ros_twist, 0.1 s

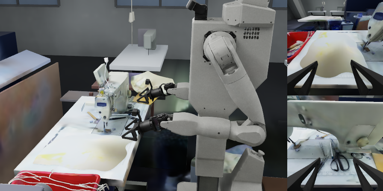R 454 -249 123, 94 -1 -34, -1 -100 2, 89. L 450 250 117, 93 1 -36, 1 -100 0, 89. Camera 141 1729 869, 14 -93 -34, -99 -14 0

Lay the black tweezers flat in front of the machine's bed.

right_twist: {linear: {x: 0.043, y: 0.044, z: -0.059}, angular: {x: 0.01, y: 0.16, z: 0.31}}
right_gripper: {position: 0.049}
left_twist: {linear: {x: 0.000, y: 0.001, z: 0.000}, angular: {x: 0.00, y: 0.00, z: 0.00}}
left_gripper: {position: 0.089}
